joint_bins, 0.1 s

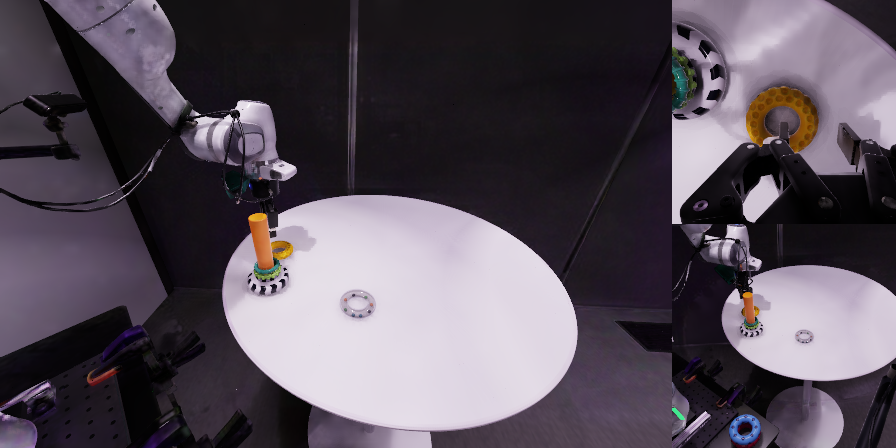R joints 18 28 1 -114 1 142 37, 570 198 70, -2 1 -100, 31 95 0, 46. Camera 254 -418 454, 60 63 -48, 72 -69 -1

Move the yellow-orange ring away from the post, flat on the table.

128 128 128 128 128 128 128 142
